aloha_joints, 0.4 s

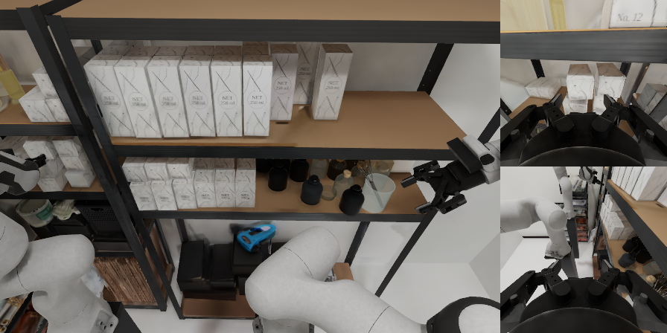R joints 41 -79 -70 -104 -21 56 -142, 180 -621 321, -1 77 -64, 100 0 -1, 85. L joints 18 -15 24 -151 -126 144 104, 447 599 221, 94 14 -32, 15 -99 0, 85. Camera -326 -200 869, 75 1 -66, 1 -100 0
[0.307, -0.262, 0.423, -2.636, -2.192, 2.521, 1.823, 1.00, 0.717, -1.376, -1.221, -1.818, -0.367, 0.980, -2.470, 1.00]

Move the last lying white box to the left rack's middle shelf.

[0.327, -0.286, 0.424, -2.654, -2.189, 2.512, 1.827, 1.00, 0.717, -1.376, -1.221, -1.818, -0.367, 0.980, -2.470, 1.00]
